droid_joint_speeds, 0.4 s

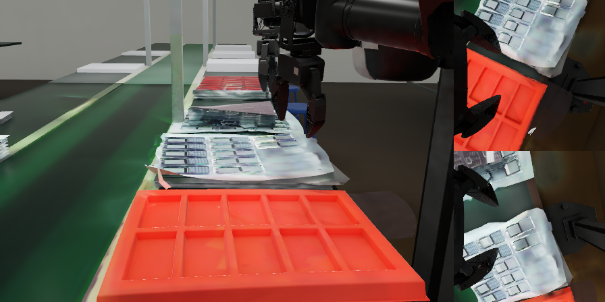R joints 8 -71 1 -124 19 -41 81, 273 -279 166, 0 20 -98, 30 93 19, 92. L joints -3 67 -21 -142 -28 -6 -87, 256 182 165, 1 -18 -98, -46 87 -17, 92. Camera 393 1088 397, 0 -96 -29, -100 -1 1

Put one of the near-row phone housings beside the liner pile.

[-0.41, 0.09, 0.42, -0.06, 0.08, -0.14, 0.22, 0.00, -0.47, -0.19, -0.50, 0.06, -0.14, -0.12, -0.25, 0.00]
